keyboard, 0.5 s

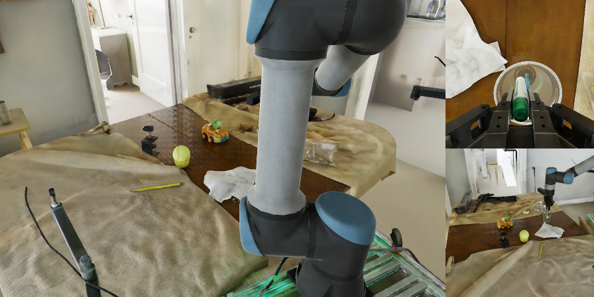R 163 520 958, 0 100 0, 69 0 73, 16. Camera 652, 0 49 87, 100 0 0

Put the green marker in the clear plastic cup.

> f14 x16
